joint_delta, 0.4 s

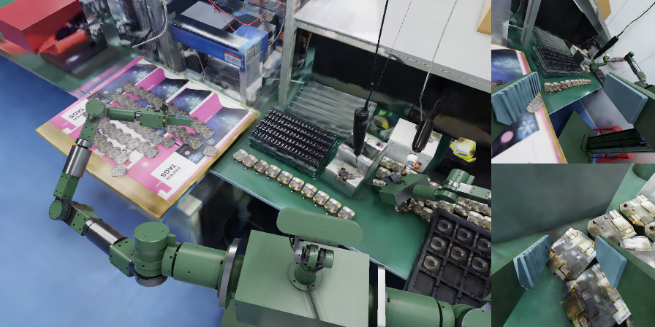R joints 17 48 -38 -102 73 18 32, 541 -268 27, 52 49 -70, 69 -73 0, 53. L joints 31 25 -59 -83 -136 75 17, 494 458 248, 32 -91 -25, -69 -41 60, 80. Camera -264 66 1119, 58 14 -80, 23 -97 0

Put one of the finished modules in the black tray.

R584442437428533437316489 L500502502497501501499501
